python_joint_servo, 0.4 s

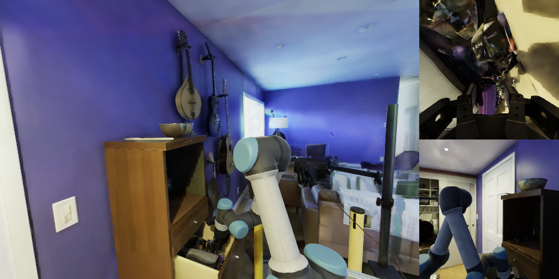R joints -218 -67 134 -168 -85 -10, 463 -164 -25, 21 -5 -98, -45 -89 -5, 41. Camera 95 615 677, 44 -89 -10, -90 -44 -5
arm.servo_j([-3.808, -1.162, 2.337, -2.940, -1.484, -0.181])
arm.gripper.move(0.041)

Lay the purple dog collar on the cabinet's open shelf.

arm.servo_j([-3.810, -1.146, 2.334, -2.955, -1.483, -0.179])
